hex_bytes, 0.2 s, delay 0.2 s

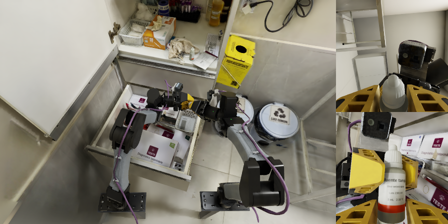R 102 686 494, -74 36 56, 49 86 10, 24. L 99 687 530, 99 -9 -7, -10 -99 -6, 24. Camera 590, -1 83 56, 100 2 0

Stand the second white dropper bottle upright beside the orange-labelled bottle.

800800800800800800FFF800800800800800800FFF
